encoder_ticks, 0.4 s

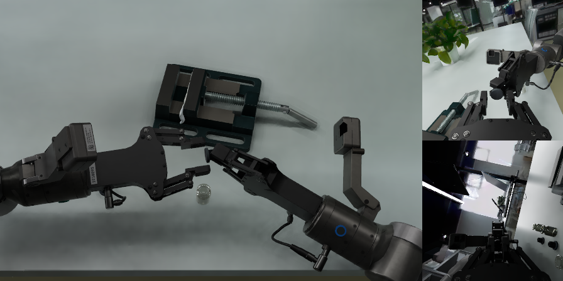R joints 26 34 -48 -75 111 27 34, 500 -32 121, 48 86 17, 26 5 -97, 11. L joints -59 34 94 -60 -67 -43 -44, 496 -6 121, 17 -99 3, -95 -17 -26, 28. Camera 155 8 735, 51 -4 -86, -1 -100 4
2342,2434,1502,1200,3306,2354,2438,11,1373,2436,3112,1367,1290,1562,1545,28

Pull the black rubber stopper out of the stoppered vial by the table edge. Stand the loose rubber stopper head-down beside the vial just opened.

2354,2472,1497,1166,3274,2352,2395,6,1382,2507,3120,1300,1301,1571,1579,29
